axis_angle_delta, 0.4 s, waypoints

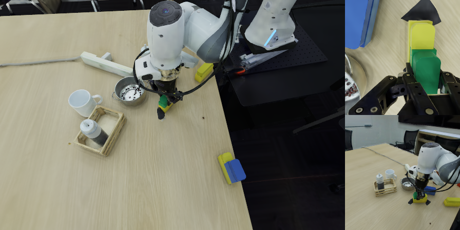R 496 246 55, 2 0 -100, -68 73 -1, 32. Camera 548 592 621, -10 -44 -89, -98 21 1

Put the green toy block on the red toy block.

position: -0.1 0.0 2.0; rotation: -0.99 0.10 -0.06 0.1; gripper: 0.0
